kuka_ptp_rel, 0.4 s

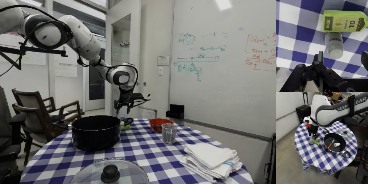R joints 7 58 18 -68 0 129 -73, 729 293 96, 0 25 -97, -100 0 0, 64. Camera 360 -541 338, 50 86 -10, 87 -50 3

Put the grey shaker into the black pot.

PTP_REL {A1 -0.02, A2 -0.01, A3 0.04, A4 -0.01, A5 -0.03, A6 -0.01, A7 0.06}
